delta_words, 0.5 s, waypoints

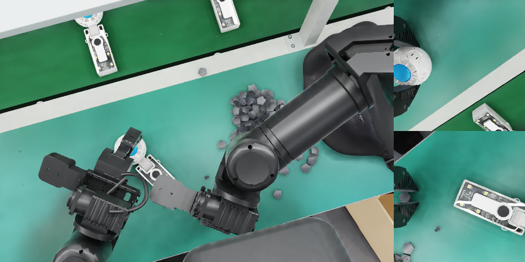R 44 1029 21, -1 100 0, 35 0 94, 18. L -137 1011 141, 11 89 44, 39 -44 81, 58. Camera 1043, 0 98 18, 100 0 0

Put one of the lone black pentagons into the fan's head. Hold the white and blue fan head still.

R left 19 up 38 away 23 tipaway 3 cw 1 tipleft 16 close 7 L tipaway 0 close 40
